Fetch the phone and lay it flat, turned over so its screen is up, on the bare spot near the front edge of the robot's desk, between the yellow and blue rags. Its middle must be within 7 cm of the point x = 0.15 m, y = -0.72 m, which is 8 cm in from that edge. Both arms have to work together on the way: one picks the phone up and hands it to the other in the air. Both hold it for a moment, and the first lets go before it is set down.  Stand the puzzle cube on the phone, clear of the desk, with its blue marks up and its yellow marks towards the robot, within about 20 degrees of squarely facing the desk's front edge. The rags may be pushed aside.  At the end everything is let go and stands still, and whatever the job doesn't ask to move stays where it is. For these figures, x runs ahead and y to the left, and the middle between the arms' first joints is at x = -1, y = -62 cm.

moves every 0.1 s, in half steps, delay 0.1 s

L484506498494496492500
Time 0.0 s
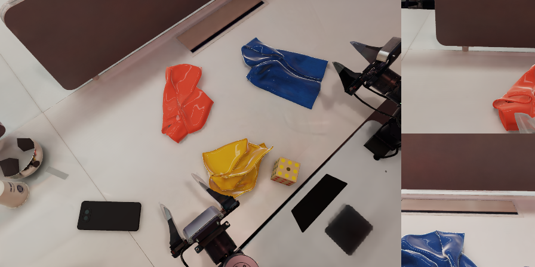C568 R600644369431501572572499569088 L492646272439505579579495561088

L470510496486492484500
L452510493479488471500
L440510491475486464500
L432520491473482457500
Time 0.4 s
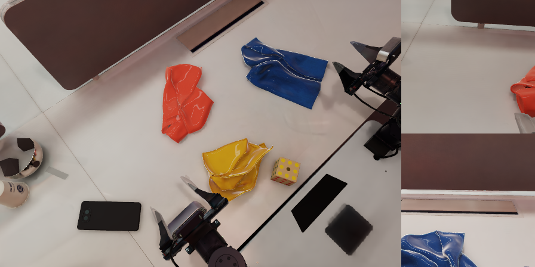C568 R600644369431501572572499569088 L483649271435528570571492570088

L434524491473482455500
L434524490473480455500
L435524488474478453500
L434526485474476453500
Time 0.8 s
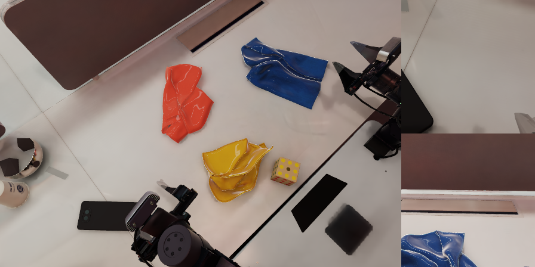C568 R600644369431501572572499569088 L469654269440559553558486580088

L434528483474474453500
L437528482476472454500
L439526480476472454500
L440526479476472452500
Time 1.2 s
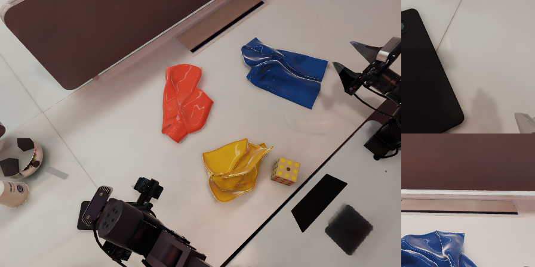C568 R600644369431501572572499569088 L455658267454583532539486591088

L441526479474472451500
L446526478475470449500
L448526479477470450500
L455524477478472452500
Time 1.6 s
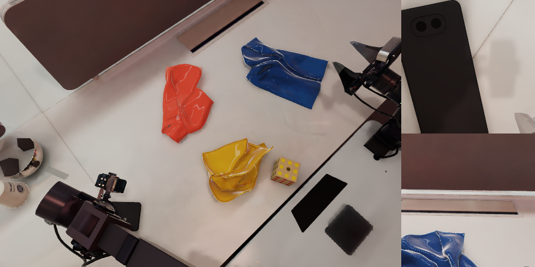C568 R600644369431501572572499569088 L441663265477597512519492598088

L462522479480474455500
L476514481483480464500
L488510484487484471500
L501502488492490483500
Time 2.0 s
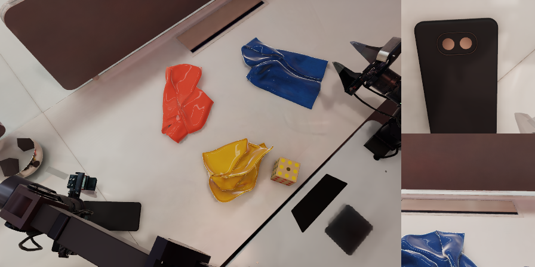C568 R600644369431501572572499569088 L433666263498600501505499600088

L509498490496496491500
L510496493
L505496495
L505498495
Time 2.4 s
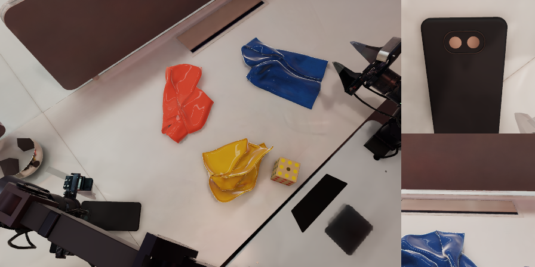C568 R600644369431501572572499569088 L433666263500600500504500600088

L505498495
L505498497
hold
hold
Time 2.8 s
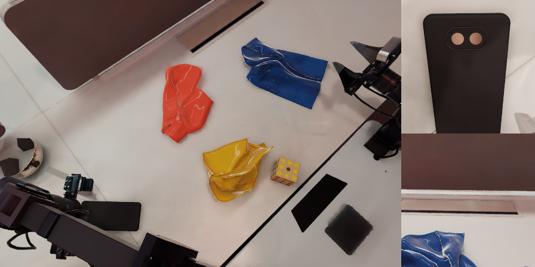C568 R600644369431501572572499569088 L434666262502600499504500600088

hold
hold
L505518504
L510536509
L509556513
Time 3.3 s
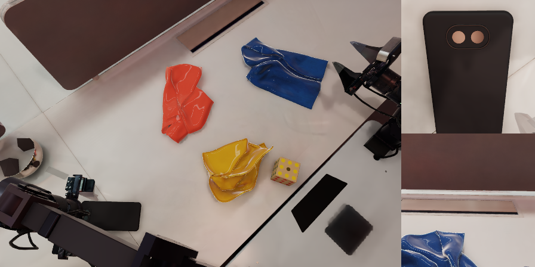C568 R600644369431501572572499569088 L435670262504600499503501600088

L506562516501498504500
L501560513
L495554509
L493546504
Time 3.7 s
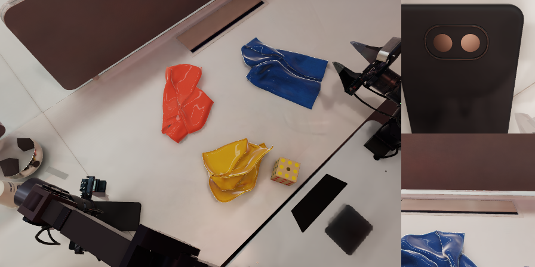C568 R600644369431501572572499569088 L437681264503600499502501600088

L495542503
L497532503
L498524501
L498514501
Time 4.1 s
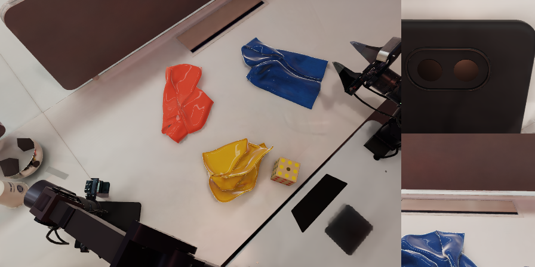C568 R600644369431501572572499569088 L437688264502600499502501600088

L498508501
L498508501
L498508501
L498508501
L498508501
L498506501
L498506501
L498506499
L498506499
L498506499
L498506501
L498506501
L498506499499500502460
L498506499499500502460
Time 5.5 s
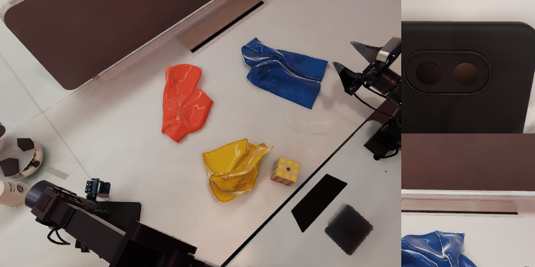C568 R600644369431501572572499569088 L436688264501600500502500600075

L500506500500500500460
L500506500500500500460
L502506501500500500460
R490498491495490505500 L500482500502500501490
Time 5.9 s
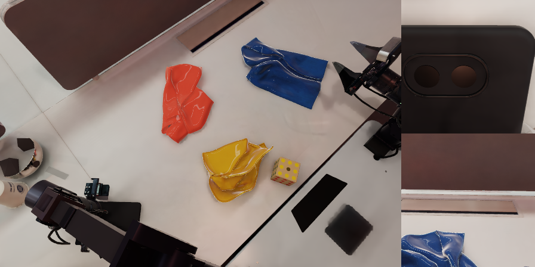C568 R600644369431501572572499569088 L436688264501600500502500600076

R480496482488480511500 L500460500506500502490
R464490465478466519500 L511422505515502504490
R455484454471458523500 L518388511524502509490
R450480450466452524500 L545376532539504515490
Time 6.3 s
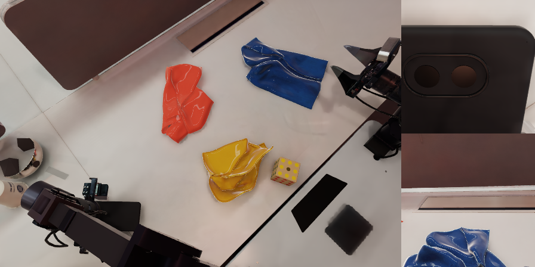C568 R595644364419503559559513580088 L437678264498600506502494600076

R450476450466452526500 L576384547548508514490
R450474448464452523500 L596400563559512513490
R453472447465452521500 L601410575565514514490
R453472447464452517500 L609424579568516511490
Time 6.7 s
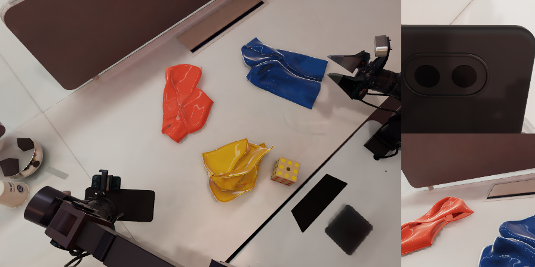C568 R586643356405504532531540586088 L454661272491593536508464593076

R453472447463452514500 L612430582568518509490
R455470448461452512500 L613436584567522507490
R455472448462452510500 L615438585568526503490
R457474448461452505500 L614440580565530498490
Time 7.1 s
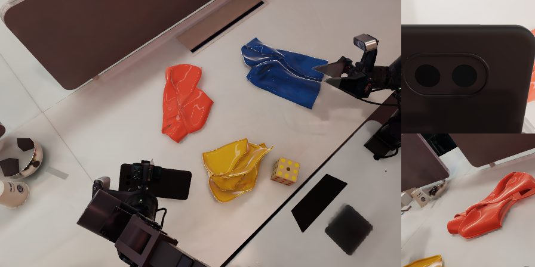C568 R576640347400503503504563577088 L477653285495573568519433572076

R457474448462454502500 L615438579564536493490
R457474448463454498500 L615438577561540490490
R458478451462454495500 L616436573559544490490
R460480451463452491500 L618434569555548489490
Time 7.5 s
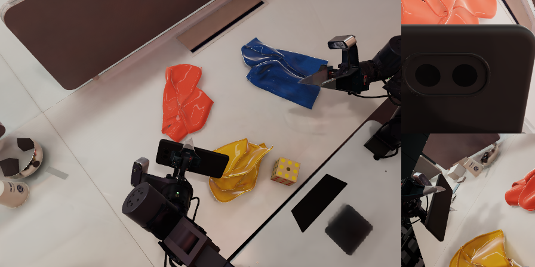C568 R568638338404502473486581557088 L499647298516547587525413542076

R460480449463452490500 L618434567551552488490
R460480449465452486500 L619434563549554487490
R462482450466454482500 L618438559545556488490
R470484458471462484500 L617438556543558489490
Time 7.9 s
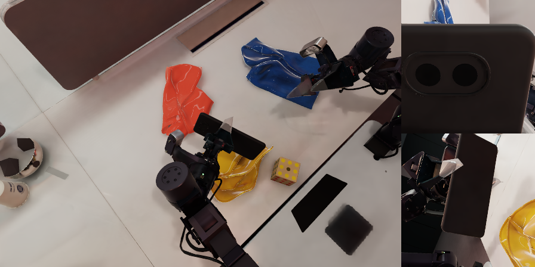C568 R559635329416501446481593531088 L520641311546521586523403511076

R476488466477468485500 L616438552540560491490
R489492480488482492500 L597442540533552495490
R498494491495492496500 L577446530530542498490
R501496496 L542462514521524500490
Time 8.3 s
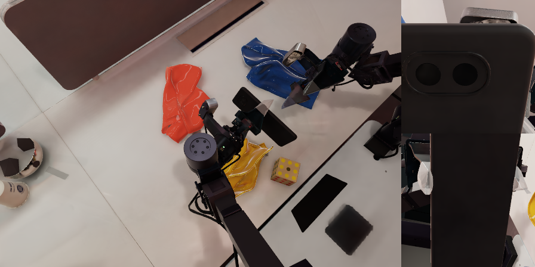C568 R556634325424501435485597519088 L539635320572504570516402489076

R501496496 L516474501514512502490
R501498496 L503476497510506503490
L503480497508504502490
L503482497508504502490
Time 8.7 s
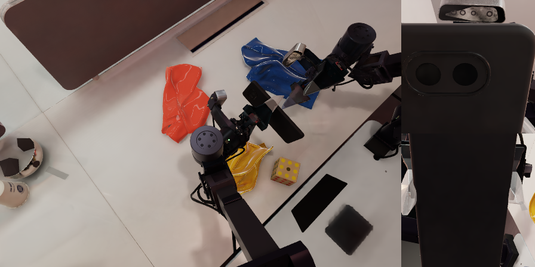C568 R556634325424500435484597519088 L541634321574502567515402486076

L503482497508504502490
L502484499507502504490
L501488498505502504490
L500494500
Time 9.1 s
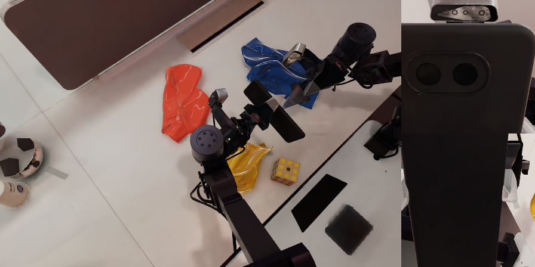C568 R556634325424500435485597519088 L541632321575501566516403483076

hold
hold
hold
hold
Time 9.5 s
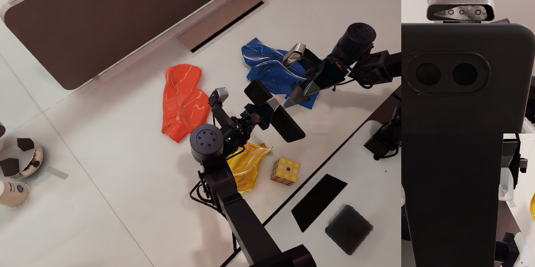C568 R556634325424500435485597519088 L541632321575501566516403483076

hold
R489498488
R476496476
R459498470
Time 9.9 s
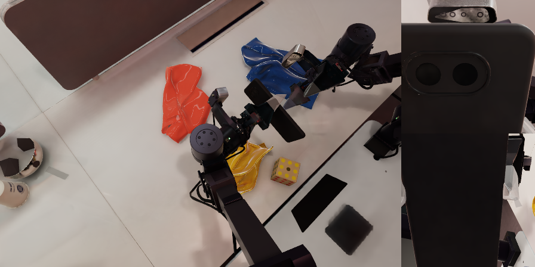C568 R554633322426500433484597518088 L541632321575501566517403483076

R451502467
R454504470
R461504476
R469504485
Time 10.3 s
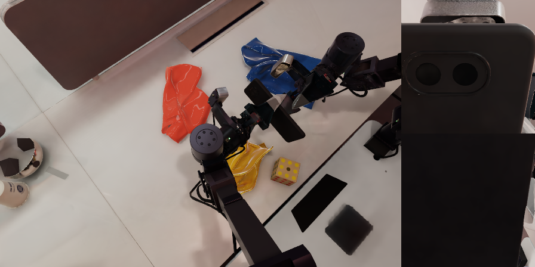C568 R546633315426501433485597518088 L541632321575501566517403483076

R476502489
R487502496
R493502502
R496502505
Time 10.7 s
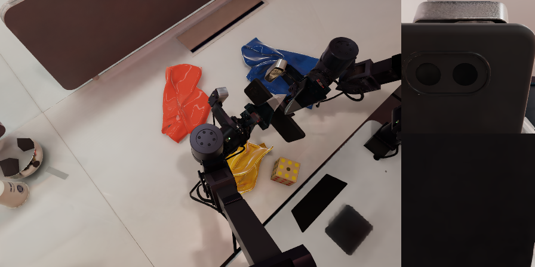C568 R544633313425501434485597518088 L541632321575501566517403483076

R496502505
R497502503
R497502503
R497502503
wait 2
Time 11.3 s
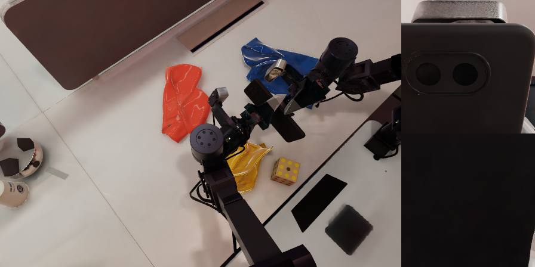C568 R544633313425501434485597519088 L541632321575501566517403483076

hold
hold
hold
R500500500501500502460
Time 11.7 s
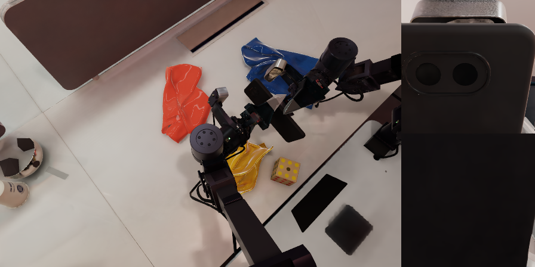C568 R543633314424501434485597519088 L541632321575501566517403483076

R500500500501500502460
R500498500501500502460
R500498500500500500460
R500498500500500500460
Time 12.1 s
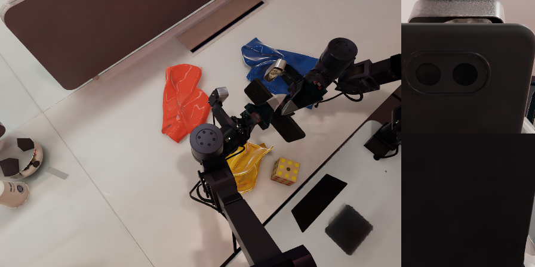C568 R543634314424501435485597519076 L541632321576501566517403482076

hold
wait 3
L500502500501500498514
L498502499501498498514
L500500500500500500512
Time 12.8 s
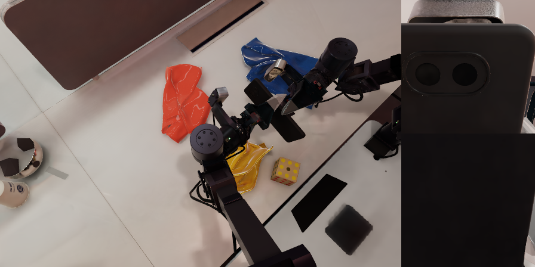C568 R543634314424501435486597519076 L541631321575500566517403481086

L501506498
R500496500 L501506498
R500496500
hold
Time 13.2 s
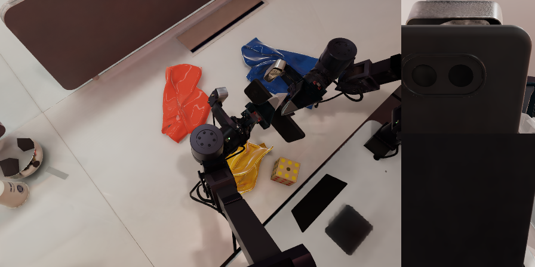C568 R543634314424501435486597519076 L541632321575501566516403482088

R522502517502504499490 L479500479502498501500
R545510532504506495490 L455500460501496502500
R551534527508512479490 L434502441511480513500
R547554509509516467490 L424506430518466524500
R543564502515516461490 L434508440522458533500
